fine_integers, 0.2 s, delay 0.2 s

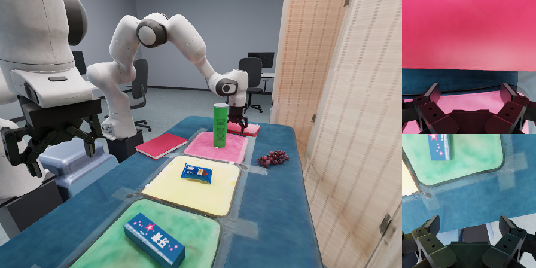R 409 -299 224, -20 5 -98, -24 -97 0, 85. L 592 473 24, -4 1 -100, 100 -7 -4, 85. Camera 786 -492 425, -35 85 -40, 93 38 0
40924,-29877,22371,-30766,3785,3227,8469,59219,47311,2392,-22742,-21227,314,8498

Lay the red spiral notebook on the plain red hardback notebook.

40934,-29885,22374,-30769,3790,3236,8465,60206,48848,1050,-23093,-21248,42,8500
